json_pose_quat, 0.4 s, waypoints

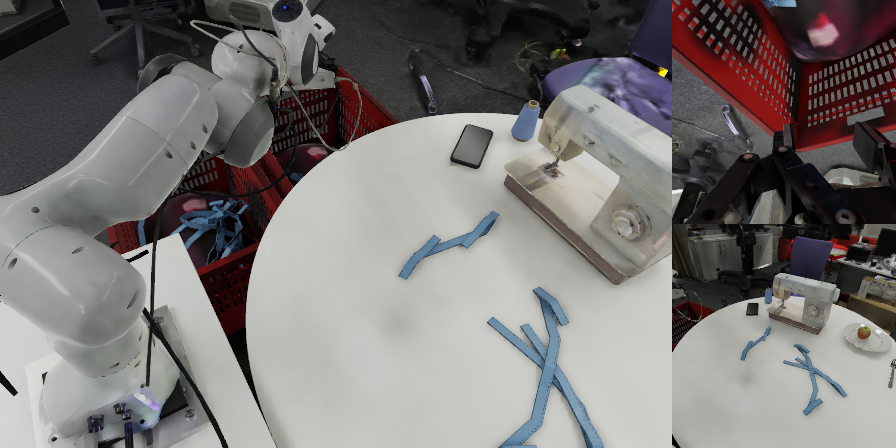R 669 614 78, 38 38 -84, -83 55 -13, 50. Camera 144 -432 843, 31 55 -77, 87 -49 0
{"arm": {"position": [0.669, 0.614, 0.078], "rotation": [0.269, -0.470, 0.837, 0.075], "gripper": 0.050}}

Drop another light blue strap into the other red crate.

{"arm": {"position": [0.671, 0.445, 0.104], "rotation": [0.204, -0.340, 0.916, 0.054]}}
